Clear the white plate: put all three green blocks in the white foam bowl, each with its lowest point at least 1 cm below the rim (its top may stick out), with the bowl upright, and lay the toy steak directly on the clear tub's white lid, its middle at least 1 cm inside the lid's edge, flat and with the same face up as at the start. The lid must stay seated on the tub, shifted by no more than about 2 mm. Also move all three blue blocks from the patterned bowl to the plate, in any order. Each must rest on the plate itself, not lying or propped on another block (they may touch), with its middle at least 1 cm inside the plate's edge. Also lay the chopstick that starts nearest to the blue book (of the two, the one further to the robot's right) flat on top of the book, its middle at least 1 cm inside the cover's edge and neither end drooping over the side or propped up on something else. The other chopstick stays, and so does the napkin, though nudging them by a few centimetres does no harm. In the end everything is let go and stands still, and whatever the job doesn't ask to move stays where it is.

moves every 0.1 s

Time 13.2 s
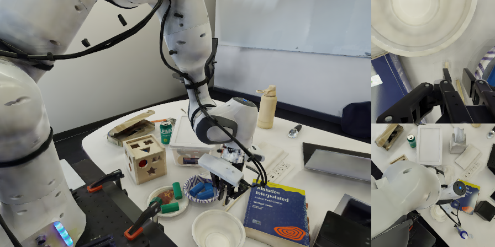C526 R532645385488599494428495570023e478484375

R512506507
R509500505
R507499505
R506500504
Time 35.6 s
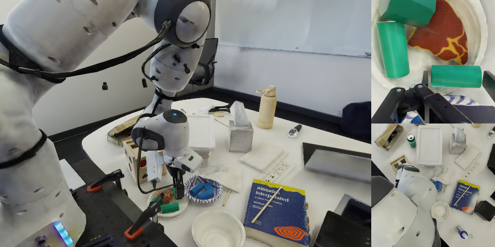C526 R491655409497598517482483597072e492496365

R499503500
hold
hold
hold
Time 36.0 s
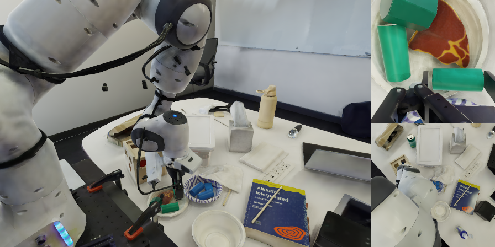C526 R491656408496598517482482597072e492496365

R502500502
R501499502
R500499502
R499499502
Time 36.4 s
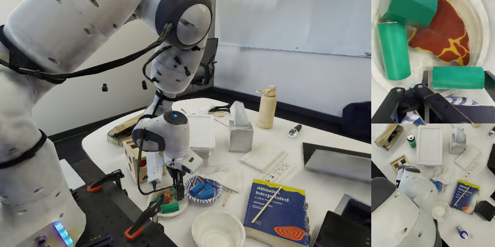C526 R491656408497598518482482597072e492497365

R499499502
hold
hold
hold
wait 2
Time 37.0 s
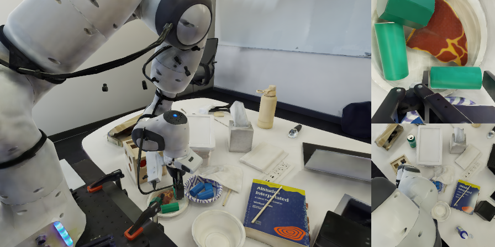C526 R491656409497598518482482597072e492496365

R500500499500500500460
R500500499500500500460
R500500499500500500460
R499501499500500501460
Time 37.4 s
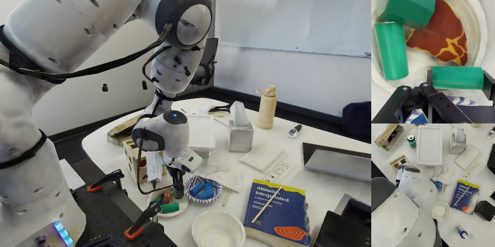C526 R491656409497598518482482597062e492496365

R499501499500500501460
R499501499500500501460
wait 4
R498487496
R497473493
R503454486497500500490
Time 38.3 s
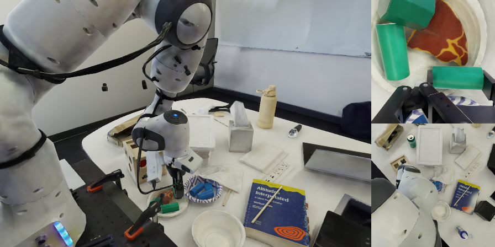C526 R491655408496598518483482597062e491494365

R510436480494499499490
R524433462492498497490
R535434449492498496490e422420509
R539447438493499496490
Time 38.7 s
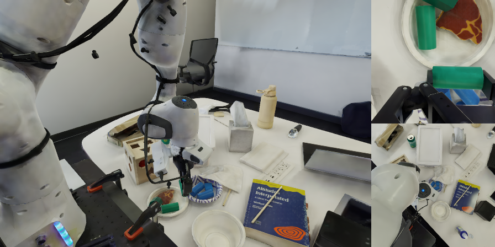C526 R500642398497599511482489598062e478478368

R540462426493500498490
R540479420493500499490
R540489419493500499490
R540503425493499499490
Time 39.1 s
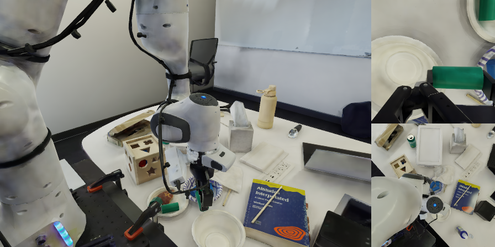C526 R514636373500600503483497599062e474472364

R540514431493498499490
R532529450493498499490
R526543467493498499490
R517546485494498499490
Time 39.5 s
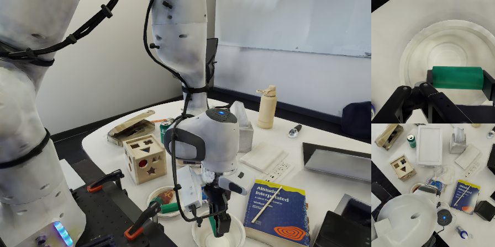C526 R522643357499600497484503599062e481477361

R513543495496498499490
R508535501497497498490
R506527502499498498490
R506516502500498497490
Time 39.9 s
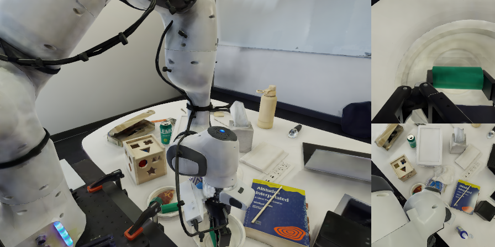C526 R522654355498600494483506598062e488487363

R507507502500498497490
R509500502500498497490
R509497503
R508496504
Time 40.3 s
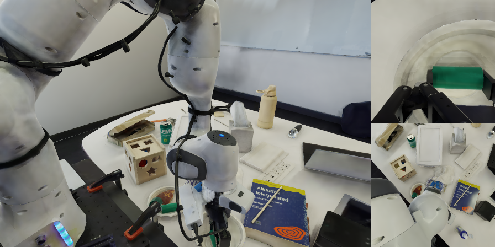C526 R522656355499600494483506598062e490489362

R507496504
R505497503
R503497502
R501498501
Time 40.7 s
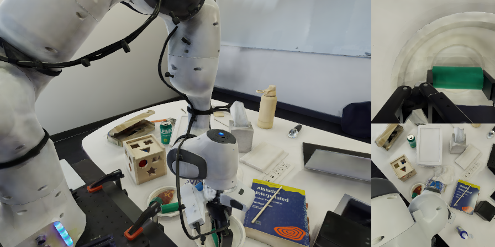C526 R524655356501600494481506598062e490489362

hold
hold
hold
hold
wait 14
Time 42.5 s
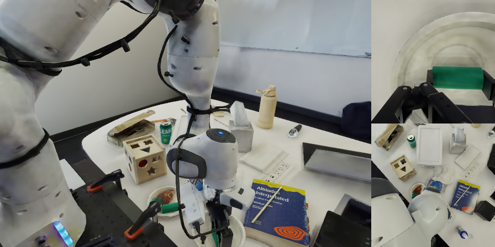C526 R524655356501600494482506598062e489489362

hold
R500500500500500501514
R500500500500500501507
R500500500500500501507
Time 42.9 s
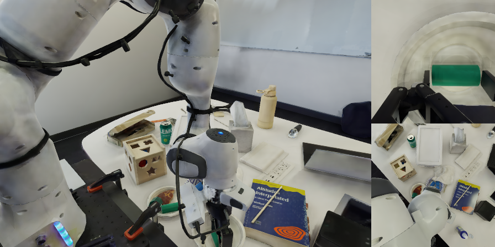C526 R524655356501600494482506598069e489489362

hold
hold
hold
hold
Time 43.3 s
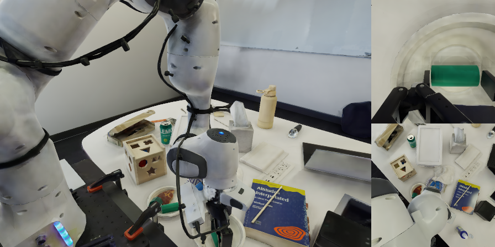C526 R523655356500600494482506598069e489488362

hold
hold
hold
R501486502
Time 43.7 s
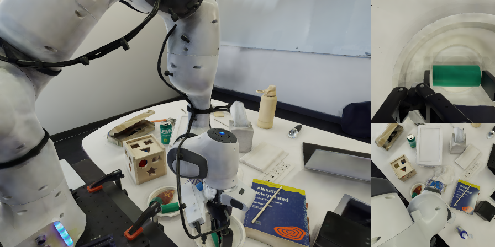C526 R523655356500600494481506598069e488487363

R501471503
R494458507497503500500
R490458509496505500500
R481454514493507501500
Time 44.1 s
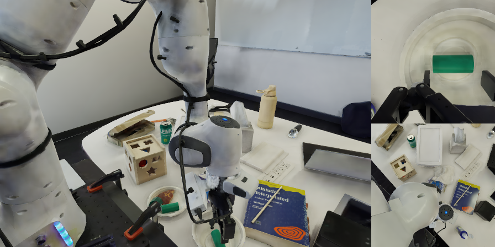C526 R524645357500600491484509598069e480481369

R480463513493506501500
R463473525491508502500
R448482536489510502500
R435492544487510503485
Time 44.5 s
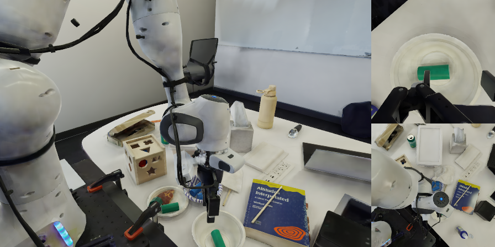C526 R514637367495598483493517598067e461475382

R430499549487510502485
R431503550486510502488
R435506546486511502500
R443508541486511503500
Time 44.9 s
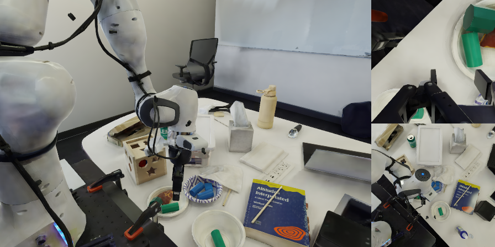C526 R489636385487595472502528596054e439475392

R451510540486511503500
R466510533488509502500
R478510526491507501500
R493509514494504500500
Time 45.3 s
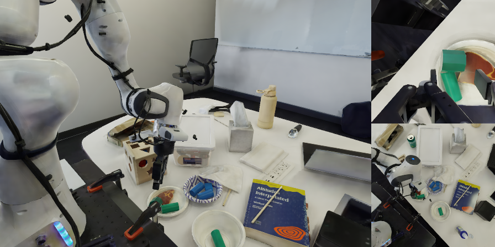C526 R474637396481591464510538592054e429477396

R503509505496502500500
R508508500
R508507499
R508507499
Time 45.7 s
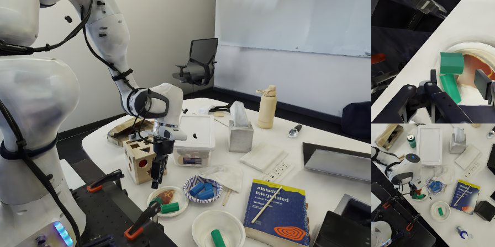C526 R474637396480591462511540591054e428478397

R507507500
R506507500
R504505500
R501504501
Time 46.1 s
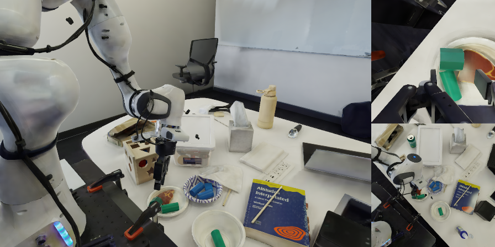C526 R476638396481590461511541590054e428480398

R499502502
R497501502
R497500501
R498499500
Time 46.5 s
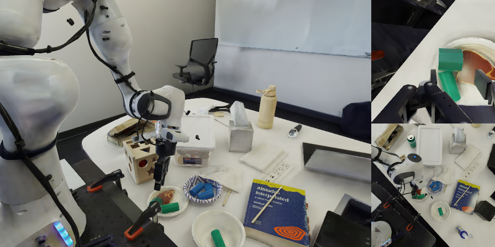C526 R476639396481590461511541590054e429480399

hold
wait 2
R499509497502502500500
R498519494504504499500
R498523493504503499500
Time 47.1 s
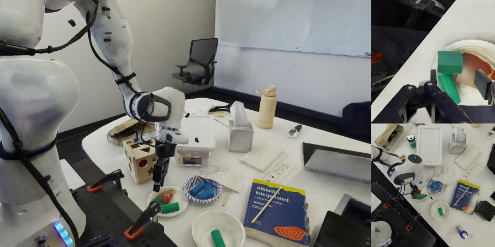C526 R475641396479590462512540591054e431481399

R499524491503502499500
R499523490
R499522492
R499521493
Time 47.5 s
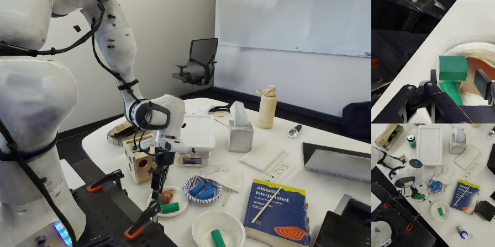C526 R473647393478590463513540591054e434484401

R500521494
R501517494
R501513495
R502509497
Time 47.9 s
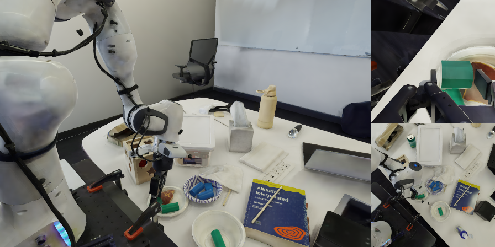C526 R472650391478590463513540591054e435487402

R503507499
R504505500
R504505500
R504505500
R504505500
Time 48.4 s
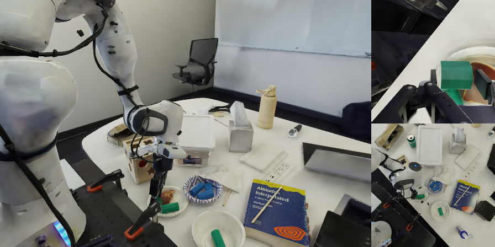C526 R472651391479591464514539591054e435487403

R503504499
R502503498
R501502499
hold
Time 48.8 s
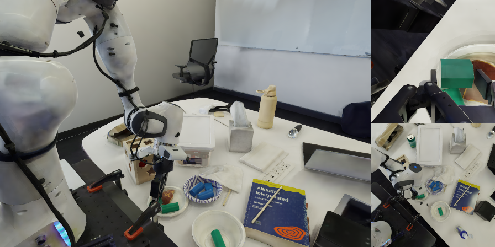C526 R473652391480591465514538591054e435488403

hold
hold
hold
R500499501500500499460
R500499501500500499460
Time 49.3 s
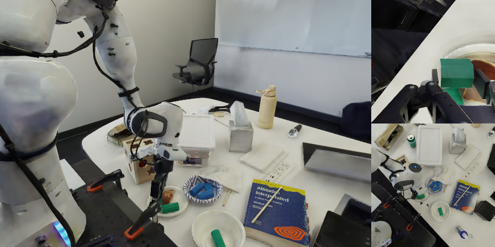C526 R473652391480591465514538591046e434488403

R499499501500500500460
R499499500500500500460
R499499500500500500460
R499499500500500500460
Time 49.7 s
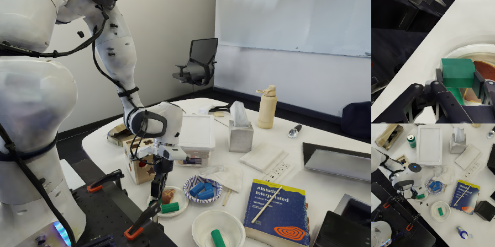C526 R473652391480591465513538591041e434488403

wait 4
R498485499
R495471499
R508455493504496498490
R518442487509491496490
R540445474512488496490
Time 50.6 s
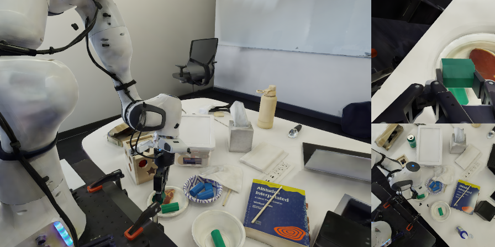C526 R478643391487594468511534594041e432482399

R555453463513486497490
R566467454513487499490
R574478451512488499490
R578487452512488499490
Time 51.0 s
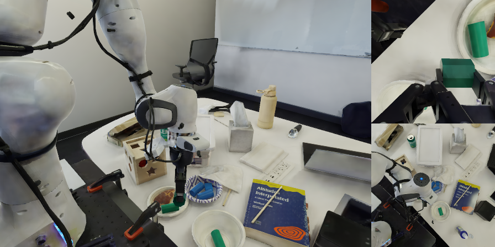C526 R498634378494597478500522597041e444473389

R579492455512487499490
R578501461513486499490
R580508465514485499490
R568521475516485499490
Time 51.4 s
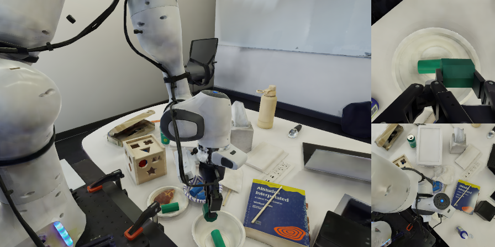C526 R520634364498599489487511599041e465473376

R556533482516485498490
R536540492512489498490
R520543499506493499490
R508539504502496500490
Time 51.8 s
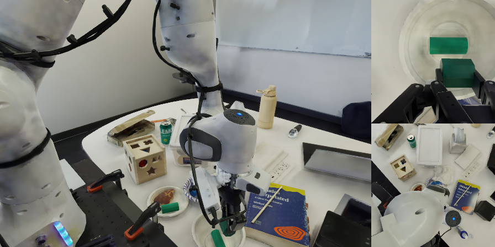C526 R530643358499600501478499598041e482479362

R502534508
R503523508
R505514505
R508507501
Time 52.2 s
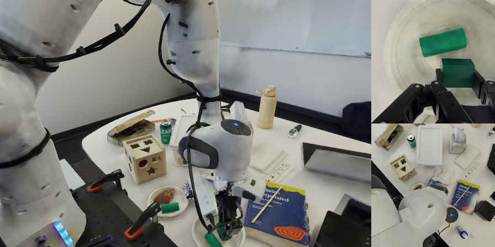C526 R529649361498600500477499597041e485484363

R509503499
R508502499
R507502499
R505502499
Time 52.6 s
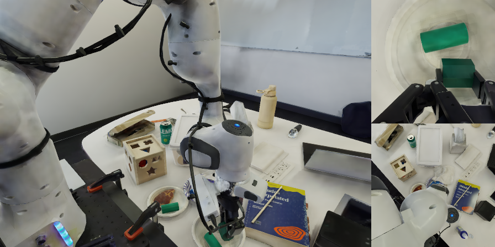C526 R530649360499600501476499597041e486484363

R503502500
R501502500
hold
hold
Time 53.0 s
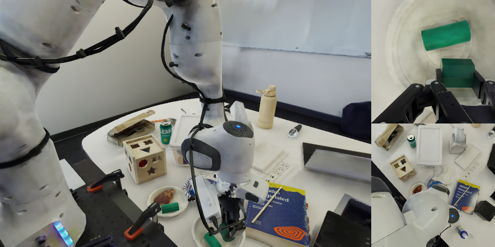C526 R531650360499600501476499597041e487485362

hold
hold
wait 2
R500499500500500500514
R500499500500500500507
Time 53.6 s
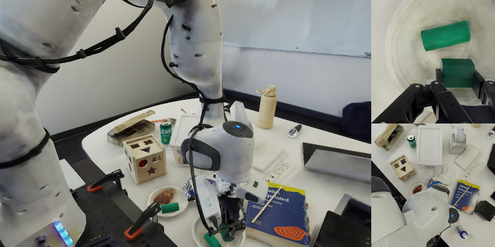C526 R531650360499600501476499597044e487485362

R500499500500500500507
hold
hold
hold
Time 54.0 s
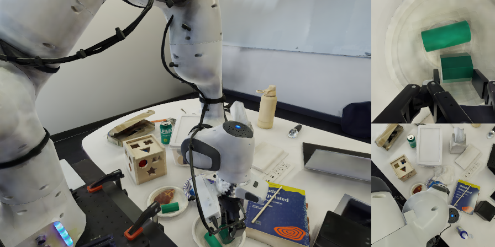C526 R531650360499600501476499597047e487485362

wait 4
R500486500
R500474500
R494456504497500499500
R483442509494501499500
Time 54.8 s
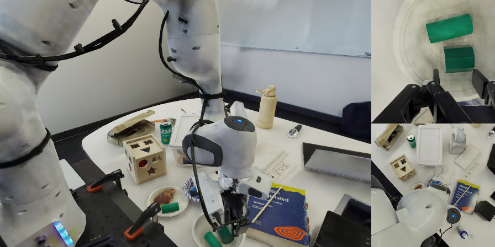C526 R533645360502600499476501597047e482482365

R460452526491501499500
R439469541490502500500
R424490548490502500493
R421505545489502500493
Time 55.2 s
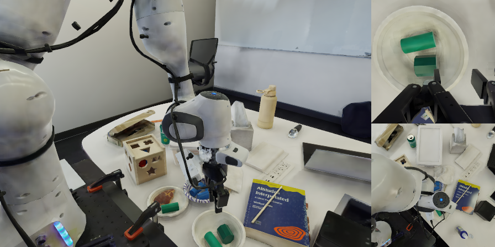C526 R519636373503600491476509597043e464474378

R427512539488502499495
R435515534487502497500
R443516530487502497500
R448517528488502497500
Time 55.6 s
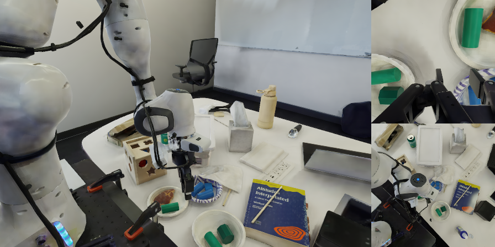C526 R498640388504598482476519595040e446477392

R460515520489502498500
R472512513491502498500
R488508504493503499500
R499505498495503500500
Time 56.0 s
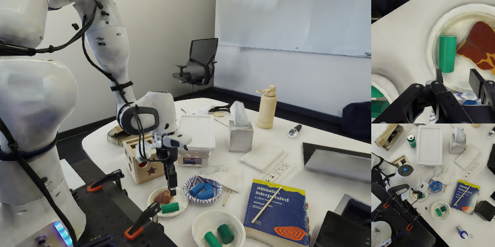C526 R488643394507597476477525594040e432481399

R505503494496503500500
R505502493497502501500
R503502494497502501500
R501502495497502501500
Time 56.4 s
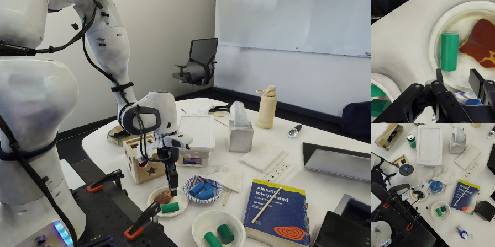C526 R489643393507596475478526594040e432481399

R501502496
R501502498
hold
hold
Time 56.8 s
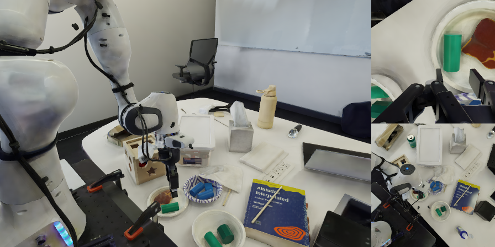C526 R489643393506596473479528594040e432482400

hold
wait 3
R502509500
R505519500
R505524498
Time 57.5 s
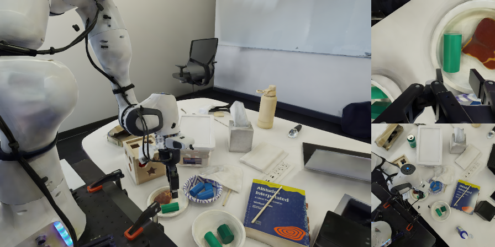C526 R489645393506596472479529594040e432484401

R505526497
R505525496
R505523497
R504522498
